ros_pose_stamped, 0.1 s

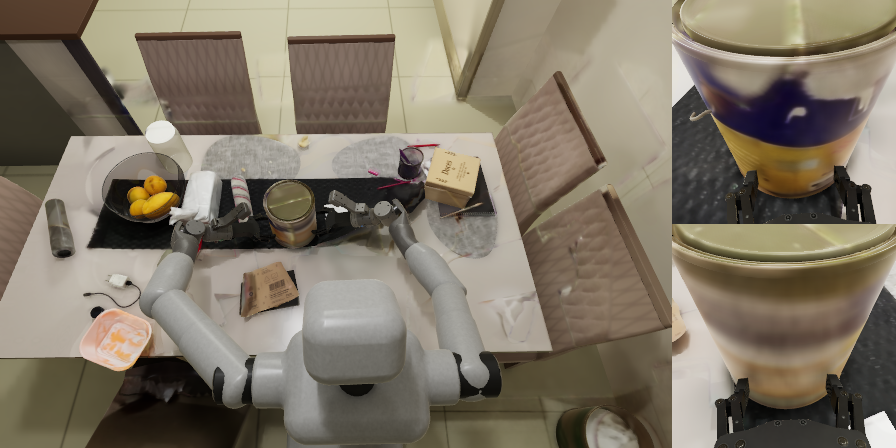R 552 87 73, 16 89 -43, 99 -17 1, 72. L 538 254 67, 32 -83 -45, -93 -36 0, 72. Camera -87 35 1220, 48 -1 -88, -2 -100 0
right_pose: {position: {x: 0.5520, y: 0.0873, z: 0.0730}, orientation: {x: -0.645, y: -0.546, z: -0.411, w: 0.341}}
right_gripper: {position: 0.0724}
left_pose: {position: {x: 0.5379, y: 0.2545, z: 0.0674}, orientation: {x: 0.701, y: -0.483, z: 0.432, w: 0.298}}
left_gripper: {position: 0.0724}

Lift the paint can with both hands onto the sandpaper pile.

right_pose: {position: {x: 0.5447, y: 0.1003, z: 0.0793}, orientation: {x: -0.633, y: -0.552, z: -0.413, w: 0.351}}
left_pose: {position: {x: 0.5402, y: 0.2400, z: 0.0739}, orientation: {x: 0.691, y: -0.486, z: 0.439, w: 0.307}}
